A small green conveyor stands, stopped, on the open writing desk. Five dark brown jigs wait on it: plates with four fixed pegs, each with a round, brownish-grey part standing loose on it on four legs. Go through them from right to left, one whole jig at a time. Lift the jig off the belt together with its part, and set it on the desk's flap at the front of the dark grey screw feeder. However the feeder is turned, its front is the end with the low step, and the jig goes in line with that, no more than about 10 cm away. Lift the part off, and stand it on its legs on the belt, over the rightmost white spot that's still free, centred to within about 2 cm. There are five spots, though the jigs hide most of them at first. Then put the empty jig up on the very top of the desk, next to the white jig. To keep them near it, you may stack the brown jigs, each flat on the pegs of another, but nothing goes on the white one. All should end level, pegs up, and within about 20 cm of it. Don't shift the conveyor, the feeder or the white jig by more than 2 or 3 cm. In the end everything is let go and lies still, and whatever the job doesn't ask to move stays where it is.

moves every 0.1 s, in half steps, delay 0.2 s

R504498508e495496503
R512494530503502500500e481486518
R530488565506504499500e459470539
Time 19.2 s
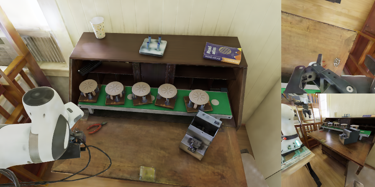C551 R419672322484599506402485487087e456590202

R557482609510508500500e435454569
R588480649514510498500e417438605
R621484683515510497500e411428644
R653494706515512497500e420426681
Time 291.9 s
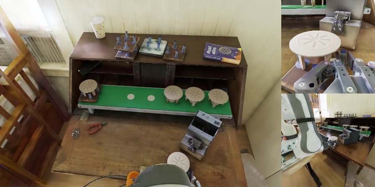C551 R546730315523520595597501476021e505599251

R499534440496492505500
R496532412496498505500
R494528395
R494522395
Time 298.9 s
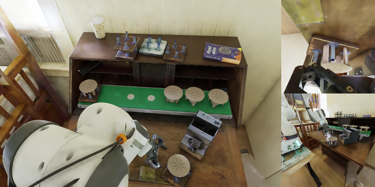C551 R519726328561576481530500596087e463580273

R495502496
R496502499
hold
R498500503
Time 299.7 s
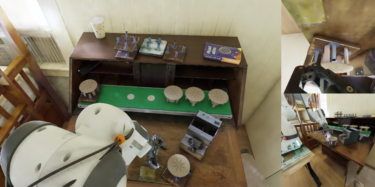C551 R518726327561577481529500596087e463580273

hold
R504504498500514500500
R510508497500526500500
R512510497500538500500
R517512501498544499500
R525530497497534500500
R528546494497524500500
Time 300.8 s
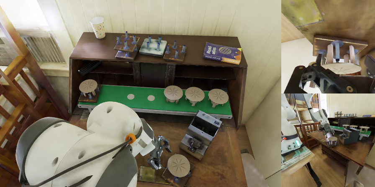C551 R523728324556577471546500589087e467582275

R525530497497506498500
R525528497497506498500
R522528497500506497500
R521528499500506497500
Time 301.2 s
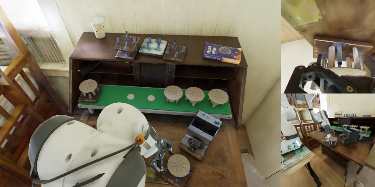C551 R525731322556577469547501588087e471583276

R521528499
R517528501
R515526504
R511524506
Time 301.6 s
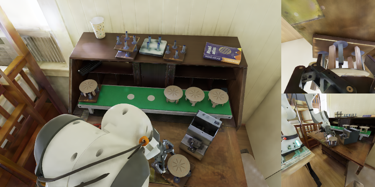C551 R528732321556577469548501588087e473584277

R508522506
R507520508
R507520508
R505518507
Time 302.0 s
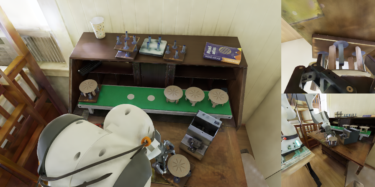C551 R528733321556577469548501588087e474584277

R505514504
R503506502
R503500500
R500494500
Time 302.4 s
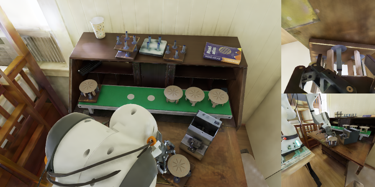C551 R529735322555577468550500587087e476586278

R498492499
R497492500
R498494499
R498494499
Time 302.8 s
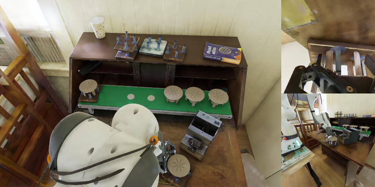C551 R529736322555577468550501587087e477587279

R500494497
R500494497
R500494497
R500494497500500500460
R500494497500500500460
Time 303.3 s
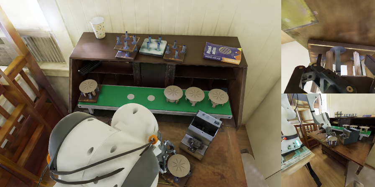C551 R529736322555577468550501587087e477587279

R498496496500500500464
R498496496500500500475
R497498495499500502485
R497498495499500502485
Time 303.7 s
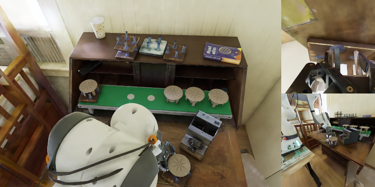C551 R529735322556576468550500587063e476586279

R497472498499500502485
R497448498
R498420499
R497402500
R497422500
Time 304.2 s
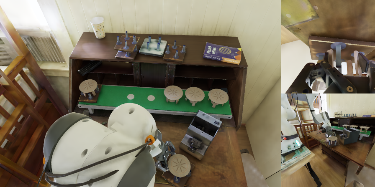C551 R529732322555577467551501586063e474585278

R497448498
R497476495
R494496495
R496502499
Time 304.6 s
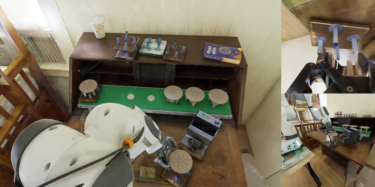C551 R530721322556576467551499586063e465580273

R496504502
R499502504
R501502506
R502500504
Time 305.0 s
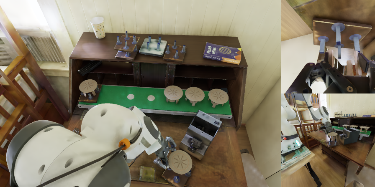C551 R529721321556576467550501586063e464580272

hold
hold
hold
hold
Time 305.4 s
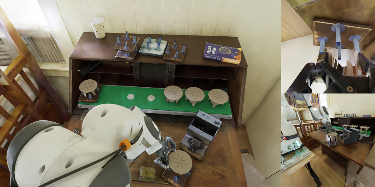C551 R529721321555577467550501587063e464580272

hold
R493476515501496498490
R484454526501490498490
R473444547501482498490
R466440559500476497490
R459450567500472497490
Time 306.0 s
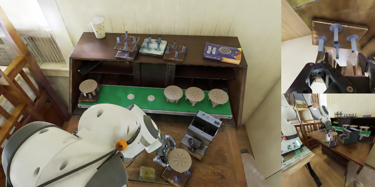C551 R528719324555577469548501588063e462579271

R456460572500468497490
R455470576498466499490
R458474579498466499490
R461478584500466500490
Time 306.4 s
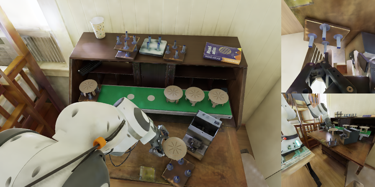C551 R522711334560577478534500594063e455577269

R463480588500464500490
R467482594500462497490
R468482595500460497490
R470486596500458497490
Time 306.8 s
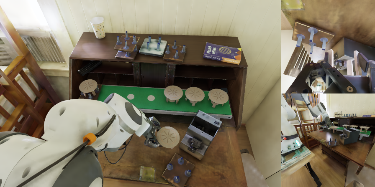C551 R516708346562577488518501598063e453577268

R470490599500458497490
R472494600498458499490
R472498603500458500490
R472504606499458502490
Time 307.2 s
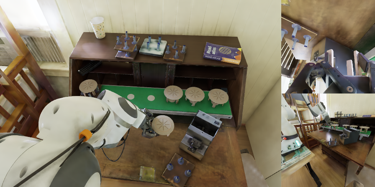C551 R511704358564576502497500600063e452577269

R473506608499456502490
R474508610499456502490
R476510611499456502490
R476512611500456503490
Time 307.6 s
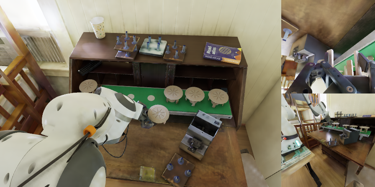C551 R506702371563576515476501597063e454578271

R477514612500454503490
R479518613500454503490
R483520614499454502490
R490524615499452502490
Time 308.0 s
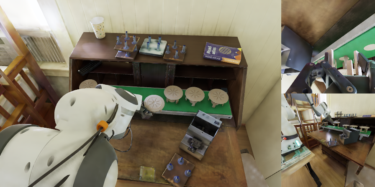C551 R502700385558576529454501589063e459580275

R496528612500454503490
R500530587500466503490
R507540575499472504490
R512544566499474504490
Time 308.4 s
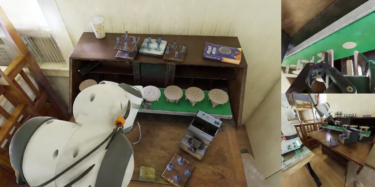C551 R500700399550576542435501576063e465583279

R513546561500476503490
R515544552500482503490
R511548537500488503490
R507548526500494503490
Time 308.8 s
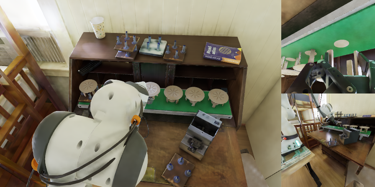C551 R500702406544576548426501567063e471586283

R504548518
R503546515
R503540512
R503540512
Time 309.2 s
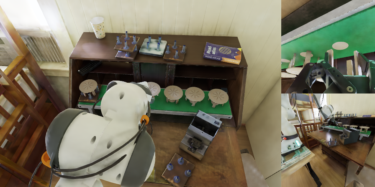C551 R501705409542577549423502563063e475589286

R503540512
R503540512503504502490
R503536512503504502490
R503532512503504502490
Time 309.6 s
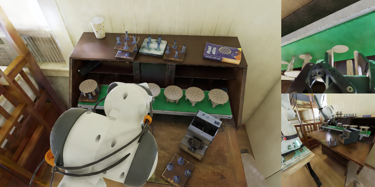C551 R501708409541577549422502562063e476590287

R503528512503504502490
R503526512503504502490
R503526512503506502490
R501526511503506502490
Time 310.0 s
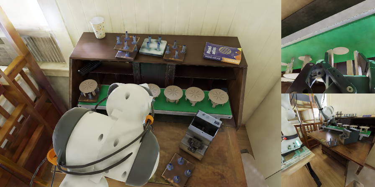C551 R501709409541577549422502562063e477591287

R501524511502504504490
R501518508
R503508505
hold
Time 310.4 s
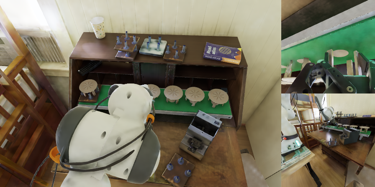C551 R501711410541577549422501563063e478592289

hold
hold
R500498497
R500498497
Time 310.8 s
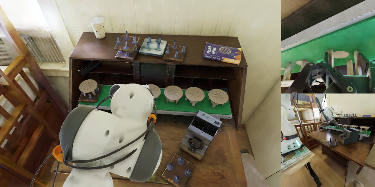C551 R502712411540577549423500564063e479593290

R500498497
R500498497
R500498497
R500498497
R500498497
R500498497501500498517
R498498496501500498517
R498498496501500498517
R498498496500502500508
R488488480
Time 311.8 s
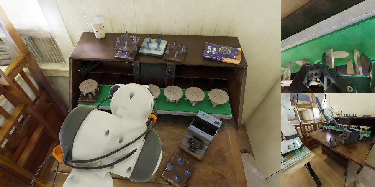C551 R502712411541577550423500563076e479593290

R475480464
R461472449
R454468436
R462466419498510499500
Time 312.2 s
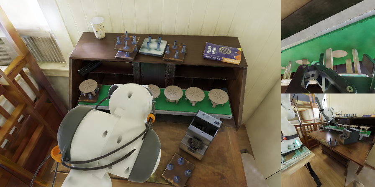C551 R500711410541576550423500563080e477592289

R472466404500518500500
R493474393501528498500
R514482386500538497500
R534490384501544496460
